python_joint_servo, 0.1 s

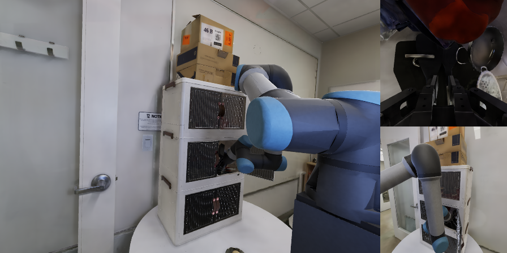R joints -218 -29 113 -211 -62 -83, 646 -186 326, 71 5 -70, 59 -59 56, 17. Camera -107 452 626, 87 -49 -4, -49 -87 5
arm.servo_j([-3.805, -0.504, 1.968, -3.690, -1.077, -1.456])
arm.gripper.move(0.017)

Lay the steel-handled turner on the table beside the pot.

arm.servo_j([-3.819, -0.510, 1.951, -3.661, -1.108, -1.489])
